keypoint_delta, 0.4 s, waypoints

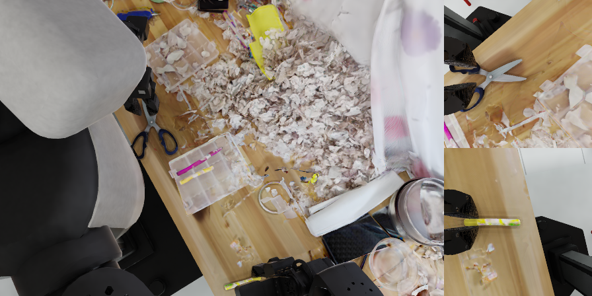R 83 928 -88, -33 94 -9, -26 0 96, 10. L -196 866 319, -1 99 -15, 100 0 -8, 21. Camera 943, 0 97 25, 100 0 0

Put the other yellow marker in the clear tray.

R483448536500500508504500488 L500500500504500500496500501
